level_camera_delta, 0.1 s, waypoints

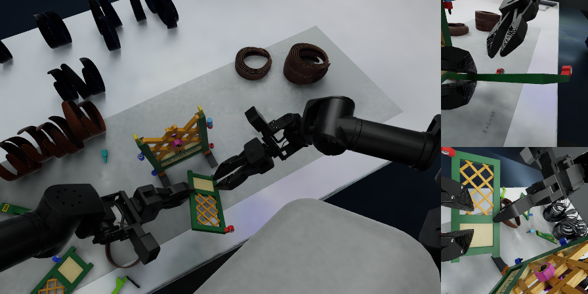R -9 721 190, -80 46 -40, -16 48 87, 28. L -84 732 165, 71 61 37, -40 77 -50, 10. Camera 872, 0 93 38, 100 0 0

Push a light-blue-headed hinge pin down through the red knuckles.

R497464557522514502499 L501500499499500499490
